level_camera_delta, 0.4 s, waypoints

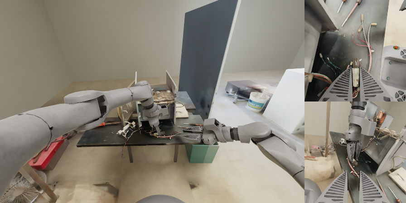R 175 523 525, -73 47 49, 42 -26 87, 32. L 33 595 611, 24 96 11, 21 5 -98, 19. Base. Camera 615, -1 50 87, 100 2 0

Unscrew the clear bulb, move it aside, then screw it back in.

R500501501500501500501 L502498500499500499481 B500500500
